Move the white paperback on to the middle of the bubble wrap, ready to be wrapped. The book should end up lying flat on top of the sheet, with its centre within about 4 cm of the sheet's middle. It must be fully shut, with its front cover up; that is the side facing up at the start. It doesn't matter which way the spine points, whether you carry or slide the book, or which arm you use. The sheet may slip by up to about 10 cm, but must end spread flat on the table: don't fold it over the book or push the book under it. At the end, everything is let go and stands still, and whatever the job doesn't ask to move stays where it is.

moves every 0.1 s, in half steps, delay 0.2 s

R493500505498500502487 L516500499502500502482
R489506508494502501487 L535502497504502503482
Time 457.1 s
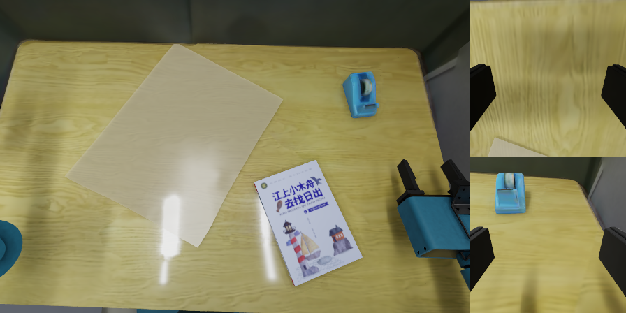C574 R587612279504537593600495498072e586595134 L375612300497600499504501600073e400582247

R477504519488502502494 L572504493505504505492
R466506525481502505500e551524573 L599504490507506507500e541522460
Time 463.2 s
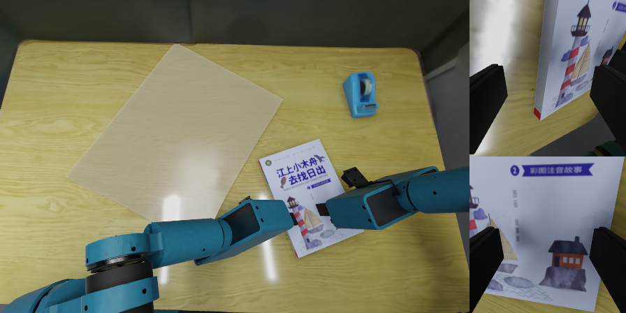C574 R547622263477597501592522534059e591599214 L521623252565576506568438538057e414600212

R508508538e530482527 L506500539
R510512528 L504502527
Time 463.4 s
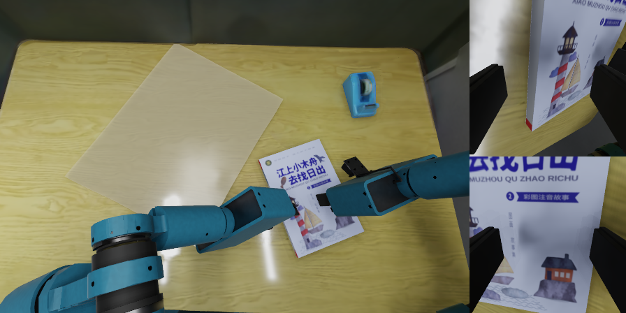C574 R547622267476597501592522533059e592598217 L522622257565576506568438538057e415598215

R504514513 L502504512
R502516502 L501504504
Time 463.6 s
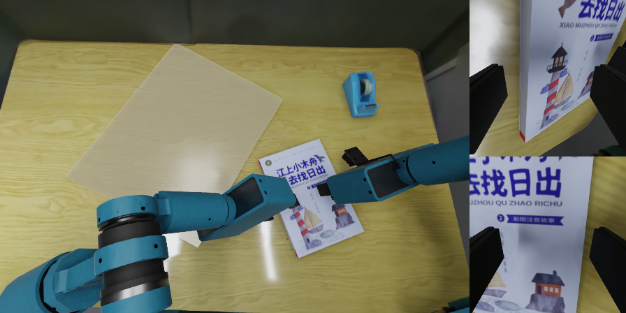C574 R548623271476597502592522533059e595596219 L522623260565576507568438538057e416597217

R500510498e516496501 Le492498513
Re515494505 Le492498513
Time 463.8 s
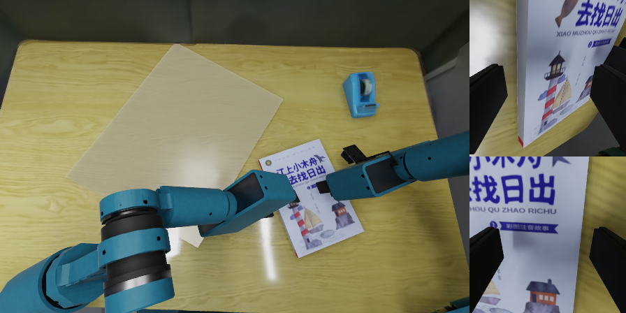C574 R548624272476597502592522533059e596596219 L522623261565576507568438538057e416597218

hold
hold
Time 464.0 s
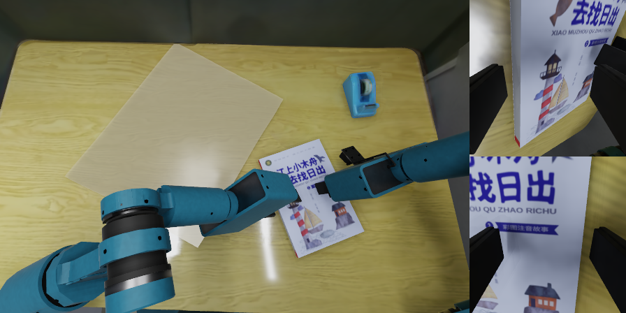C574 R548625272476597502592522533059e597596219 L523622261566575507568437538057e415596219

hold
L500502500
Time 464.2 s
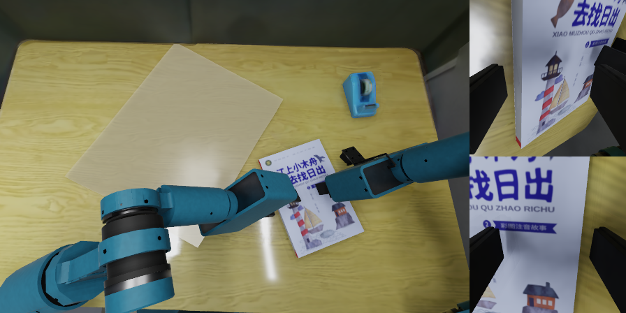C574 R548625272476597502592522533059e598596219 L523623262565575507568438538057e415596220

R500502500
R500504500 L500504500
R500504500 L500504500
R500504500e519492505 L500504500
R500504500e523490506 L500504500
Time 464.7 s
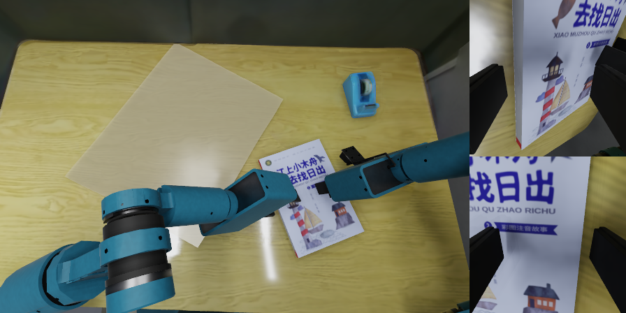C574 R548625272476597502592522533059e598596219 L523623262565575507568438538057e415597220

R504506501 L500506500
R502504500 L500504500
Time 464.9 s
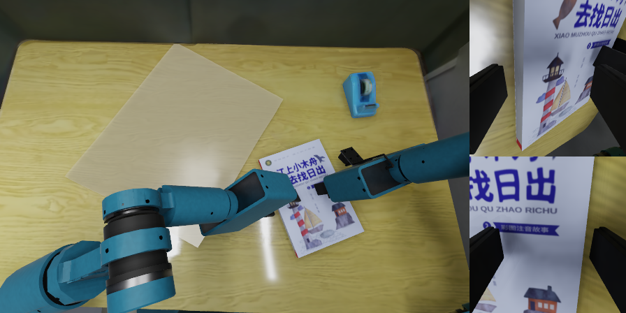C574 R548626272476597502592522533059e600595219 L523623262565575507568438538057e415597220

R500500500 L500500500
hold
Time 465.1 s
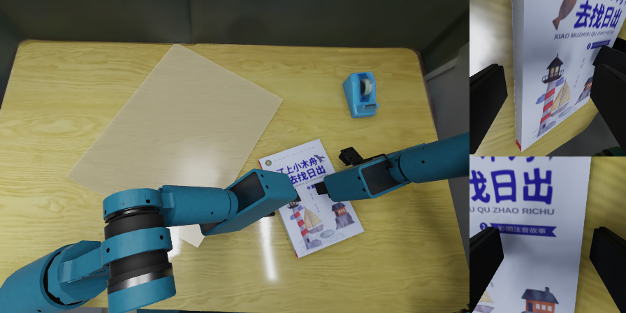C574 R548626272476597502592522533059e601595219 L523623262566575507568437538057e415597220

L500498500
L498498500
hold
R500502500
R500504500
R500500500
R500500500
R500500500
R500498498
R500496498
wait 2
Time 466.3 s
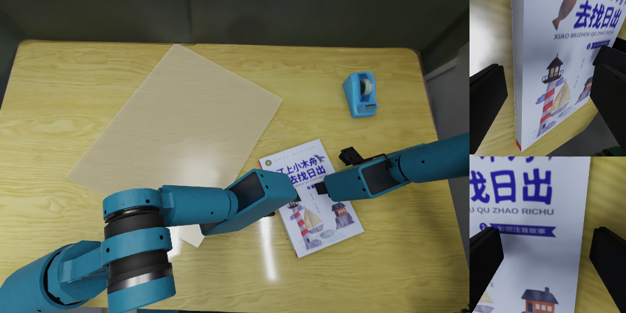C574 R548626272476597502592522533059e601595219 L523623262566575507568437538057e415597220

hold
R496498501 L506494503
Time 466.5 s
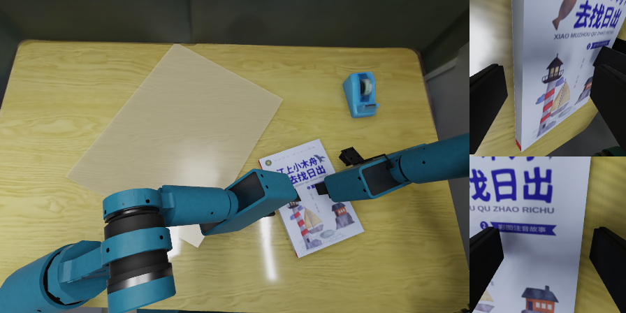C574 R548626272476597502592522533059e601595219 L523623262566575507568437538057e415596220

R490496500 L512490504
R486498498 L515494505
R486500496 L515498506
R490500496 L512500504
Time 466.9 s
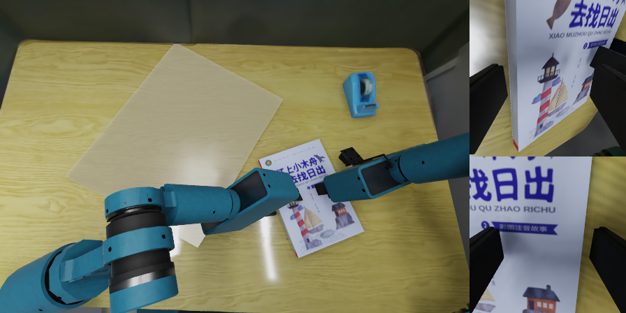C574 R548626272476597502592522533059e600595219 L524623262565575507568437538057e416596220

R494500497 L508498503
Re507494505 Le496496512
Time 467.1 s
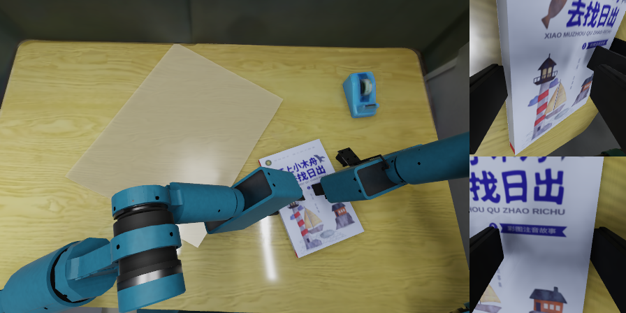C574 R547626272476597502592522533059e600595220 L525623262565576507569438538057e417595221

Re507494507 Le494498509
hold
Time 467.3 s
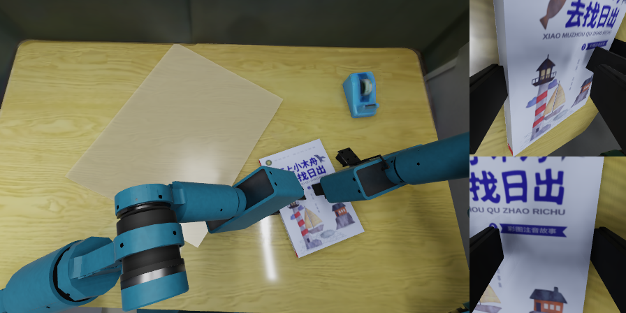C574 R547626272477597502592521533059e600595220 L525623263565576506569438539057e417595221

hold
hold
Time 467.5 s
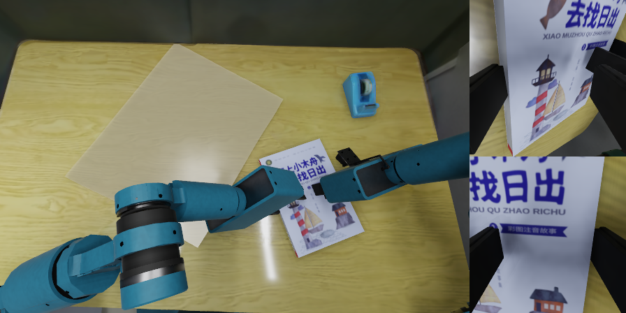C574 R547626272477597502592521533060e601594220 L525623263565576506569438539057e417595222

R496500499 L504498501
R494500499 L506498501
R494492499 L502492500
R494484501 L500482502
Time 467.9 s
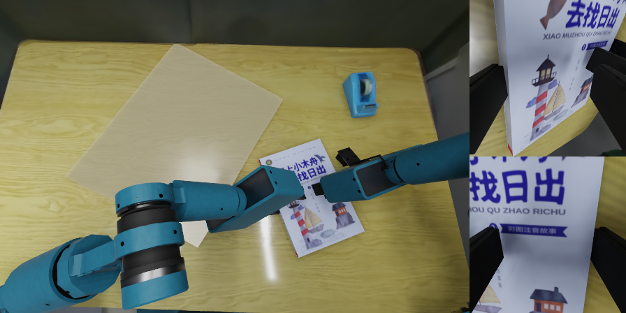C574 R547626272477597502592521533060e600594220 L526623263565576506569438539057e417595222

R489472504 L495474503
R487466506 L493464507
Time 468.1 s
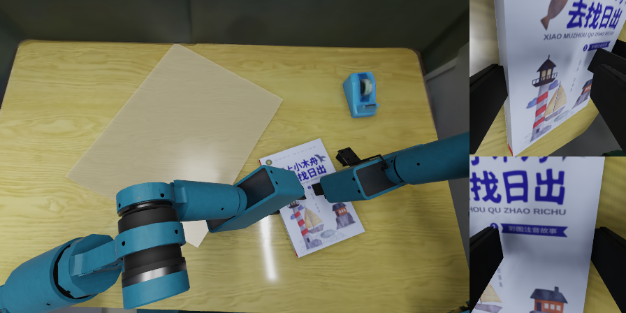C574 R546625272477597502592521533060e600594221 L525623263564577506569439539057e417594222

R483470507 L489468508
R478476509 L484472510
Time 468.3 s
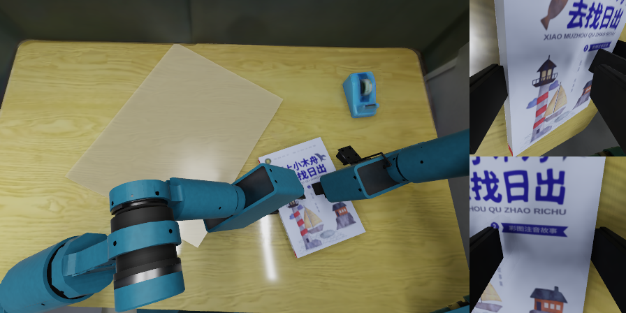C574 R545622272477597502592521533060e599593223 L524620263564577506570439538057e417594223

R485486506 L491484507e487496518
R493494503 L500494502e492496515
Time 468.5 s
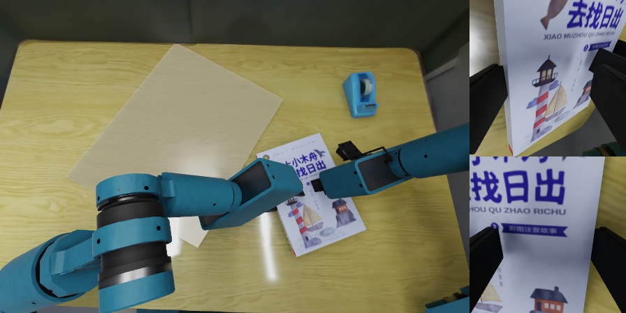C574 R544619273477597502592521533060e597592226 L523617264564577506569439538057e417593225

R496500499
hold
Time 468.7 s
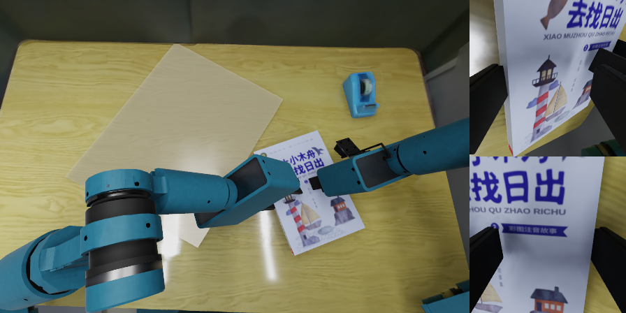C574 R543618274477597502592521533060e596592227 L522616264564577506569439539057e416593226

hold
hold
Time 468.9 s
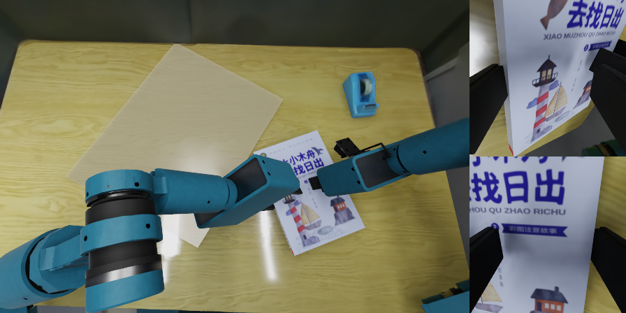C574 R543618274477597502592521533060e596592227 L522616264564577506569439539057e415593227

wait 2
R487498504 L491498507500500502500
R476498510498500502500 L482498511
R452498521497500506500 L460498522497500506500
R434498530496500510500 L440500531496502512500
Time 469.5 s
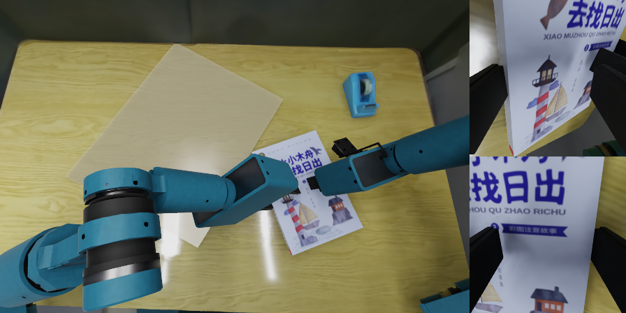C574 R541618274477597502592521533060e595592228 L520616265563577506570440539057e415593228

R421496536496498512500 L429498541496504514500
R412494541496498512500 L420498546496504514500
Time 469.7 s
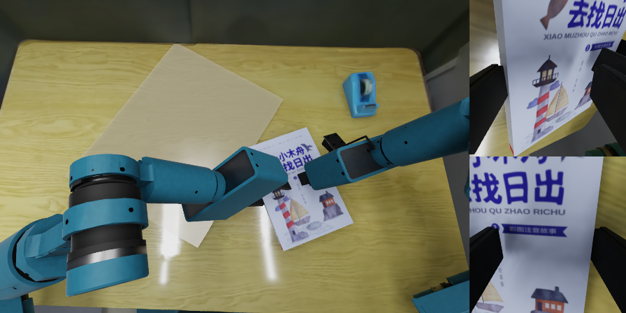C574 R536618277475597500592524532060e591591230 L515617267561579504572443539057e413592230

R408494542496500512500 L415500549496502514500e448480557
R406494544496498512500 L413500549495502515500e446476558
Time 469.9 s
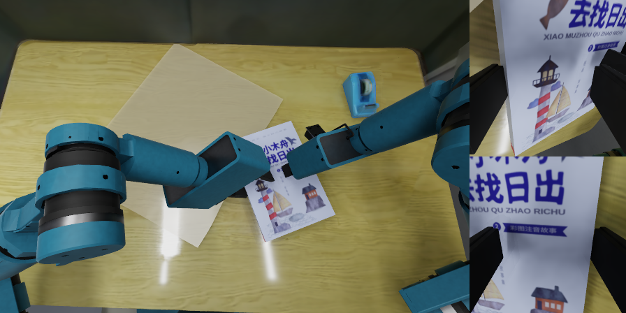C574 R528618281471596499590528532060e586590233 L507617272556583502576448540057e409591235

R406496544496498512500 L411500549497504516500
R408494544496498514500 L413500547496504514500
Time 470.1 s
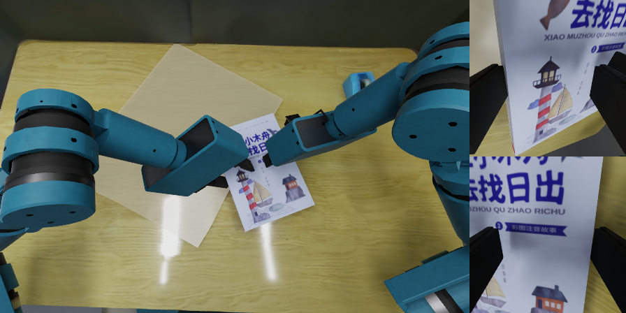C574 R518618285467594497589532532060e580588237 L497617276552586499579453540057e404589240

R408492542496498514500 L413502547495502515500
R408494542496500512500 L413502549495502515500
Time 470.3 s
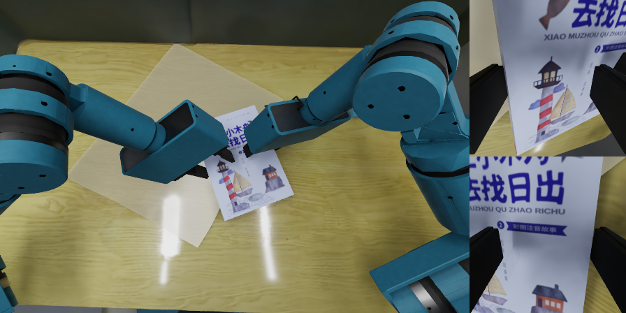C574 R509618290463593496587536532060e575585241 L488617281547588497582458539057e399586246

R410500540498498512500 L418508546496504514500e449470542
R415506539496498512500e472458538 L420512544496502514500e449470538
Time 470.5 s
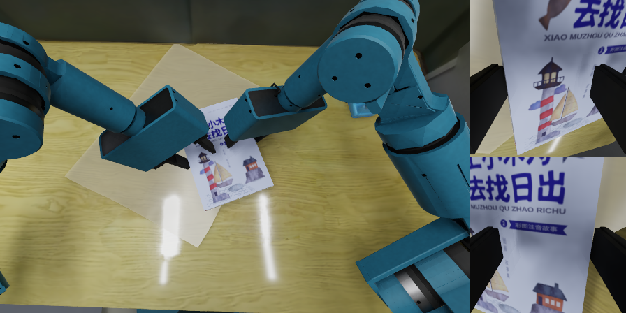C574 R499617295458591494585541532060e569582244 L478617286541591495584464540057e395583250

R428514533496500510500e482458536 L429520537496502512500
R442520531499500506500 L442524531496502510500
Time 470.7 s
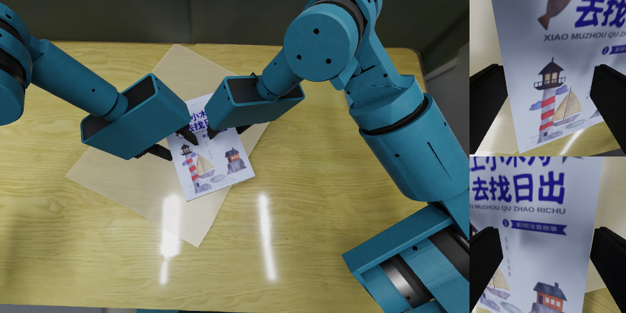C574 R490618299455589493583545532060e564578247 L469619290536593492587469539057e390581254

R459516518497498504500 L462518520499502508500
R472508510497500504500 L477510515
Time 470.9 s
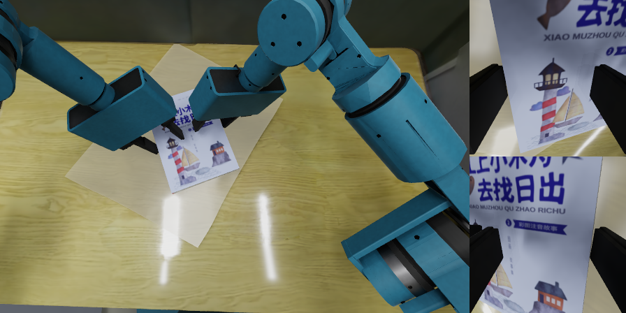C574 R483620303452587493582548531060e562574251 L462621294532594491588473539057e386578256

R485506506e512484514 L491508507
R494508501e522486516 L498508502
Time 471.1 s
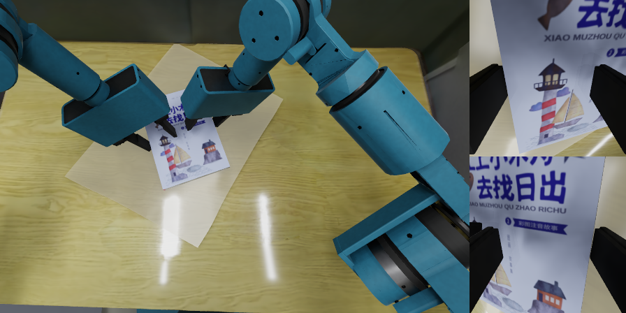C574 R479622305451587491581549531060e560572252 L459623296530595490589476539057e384578257

R504506501 L502504500
hold
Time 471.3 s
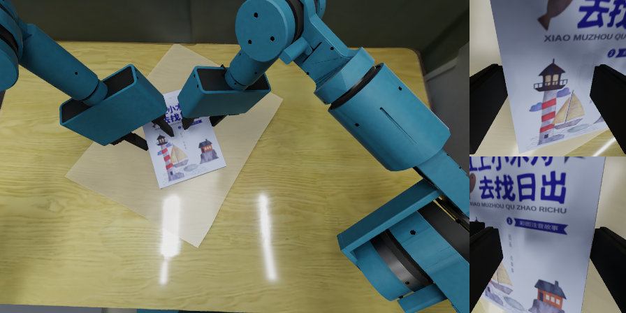C574 R478622305450586492581550531060e561571253 L457624296529595490589476539057e383578257

hold
hold
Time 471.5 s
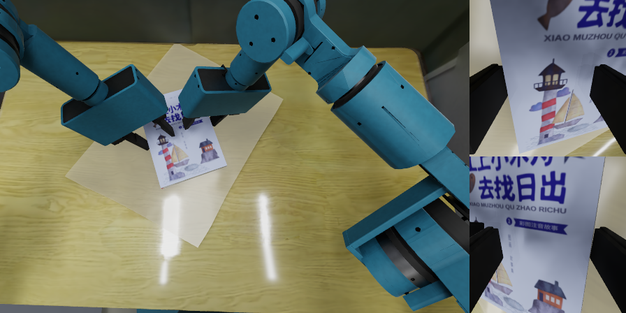C574 R478623306450586492581550531060e562570254 L458624296530595491589476538057e383578257

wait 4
R504498503 L496500497
R510498504 L491498494
R512496504 L489496494
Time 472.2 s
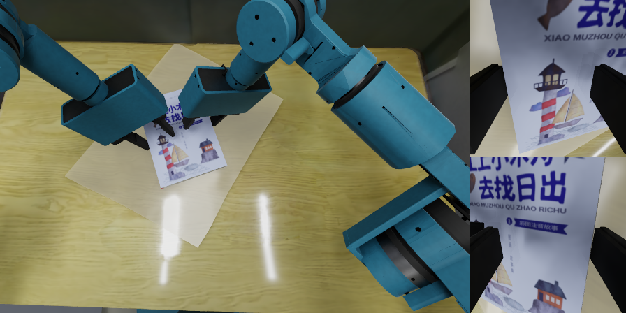C574 R478623305450586492581550531060e562570254 L458624296530595491589476538057e383578257

R512494504e522488514 L488494496
R511482506500500500504e525482518 L488482496498500502505
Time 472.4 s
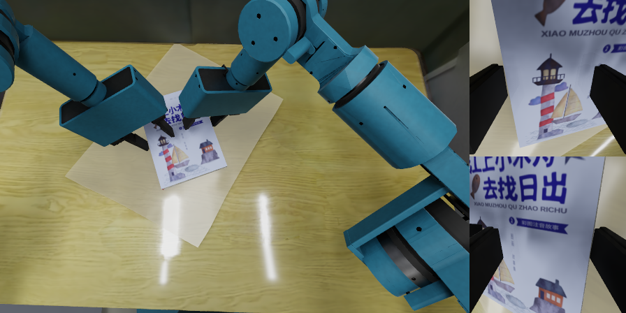C574 R478622305450586491580550531060e563570254 L458623296531595491589475538057e382578257

R515470506 L490470496498500502505
R509454506500500500510 L494454499500500500514
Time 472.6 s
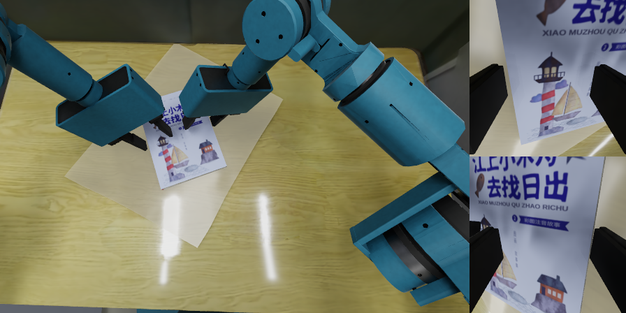C574 R479621305449586491580551532061e565569255 L457622295531595491589474538058e382578257

R506446503500500500508 L494446499502500498511
R505448505 L494448501
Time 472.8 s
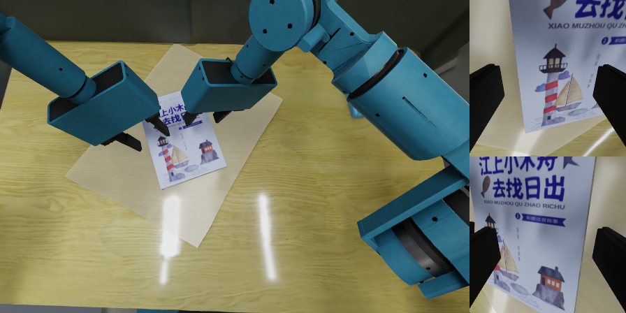C574 R480617306449586491580551532066e566567257 L456618295531595490589475538065e381577258

R505454505 L496454499
R504468503 L498468500
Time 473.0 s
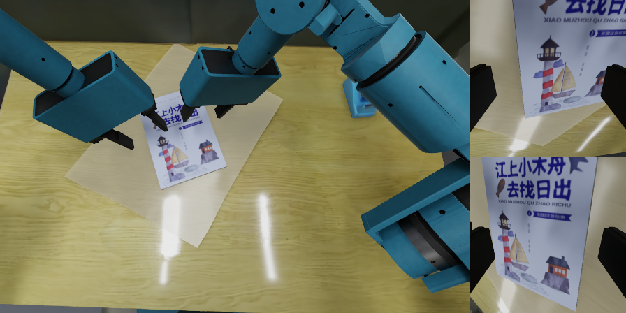C574 R481612306449586491580551532071e567565258 L455613294531595490589475538072e381575259

R502482502 L498482500
R502492500 L500492500
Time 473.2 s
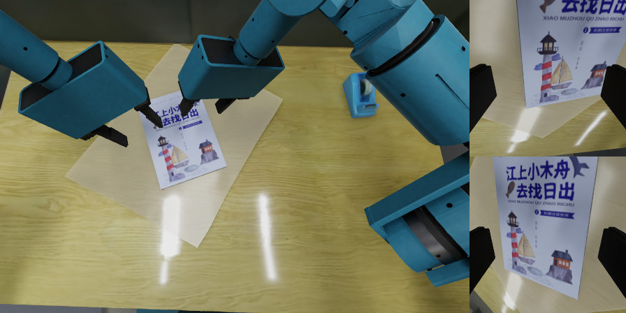C574 R481607306449586491580551532071e567564259 L454609294531595491589475538072e381574260

hold
hold
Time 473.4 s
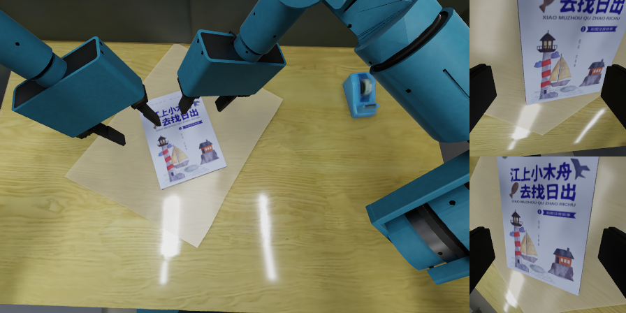C574 R482606306449586491580551532071e568563260 L454607294531595491589474538072e381573261

hold
hold
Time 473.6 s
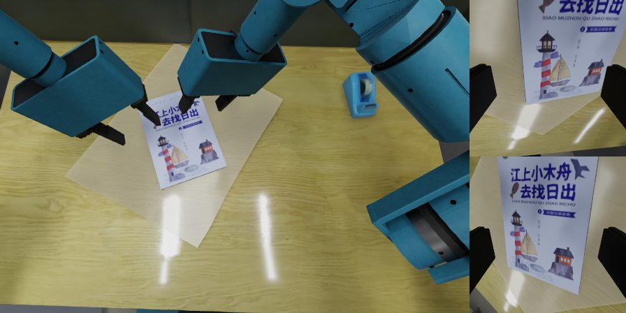C574 R482606306449586491580551532071e568563260 L454607295531595491589474538072e381573261

hold
hold
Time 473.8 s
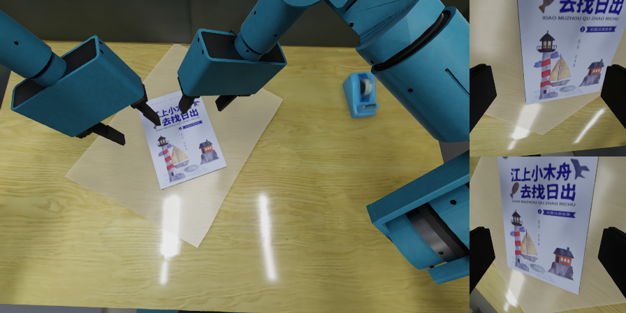C574 R482606306449586491580551532071e568563260 L454607295531595491589474538072e381573261

hold
hold
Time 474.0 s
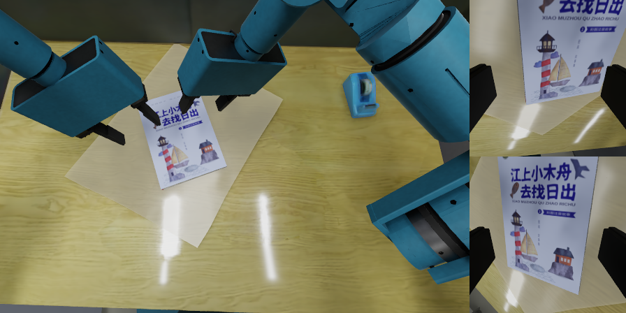C574 R482606306449586491580551532071e568563260 L454607295531595491589474538072e381573261

hold
hold
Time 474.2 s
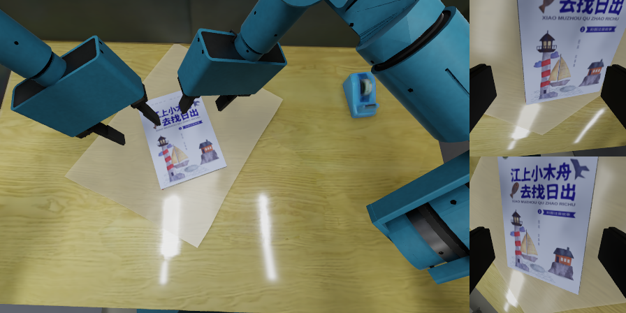C574 R482606306449586491580551532071e568563260 L454607295531595491589474538072e381573261

hold
hold
